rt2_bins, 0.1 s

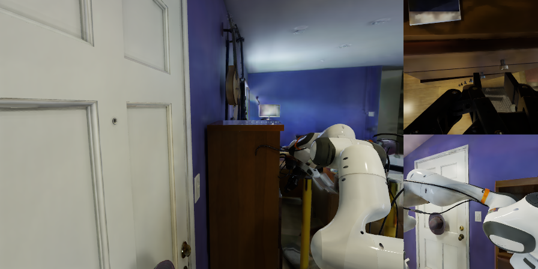R 726 282 -395, 6 52 -85, 97 16 16, 34. Camera -619 115 106, 87 47 -13, 47 -88 -3

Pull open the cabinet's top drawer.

0 131 132 121 127 128 130 156
